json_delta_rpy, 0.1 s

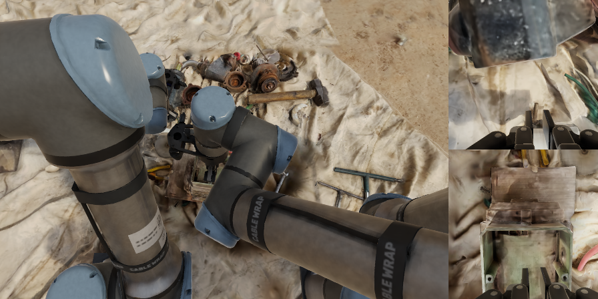R 304 39 158, -1 4 -100, 99 -13 -2, 15. L 530 238 12, 5 13 -99, -37 -92 -14, 15. Camera 72 0 853, 38 1 -93, 1 -100 -1

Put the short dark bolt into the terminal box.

{"right": {"grip": 0.18}, "left": {"grip": 0.16}}
